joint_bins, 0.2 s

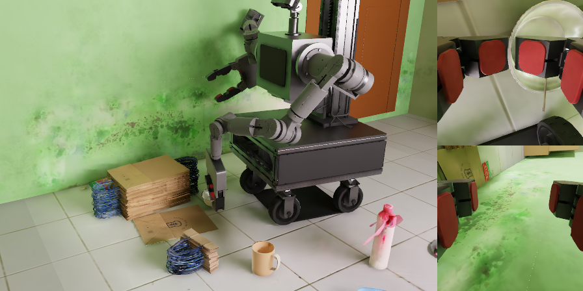R joints -15 -22 39 115 -130 -115 -134, 182 -506 473, 92 -2 -38, 38 -2 92, 106. L joints -119 -112 163 -50 -35 65 -60, 324 -70 22, -10 -32 -94, -10 -94 33, 1. Camera 933 1683 994, -32 -89 -34, -94 34 0

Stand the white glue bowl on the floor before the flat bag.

128 128 128 128 128 128 128 255 126 125 127 133 127 128 131 0
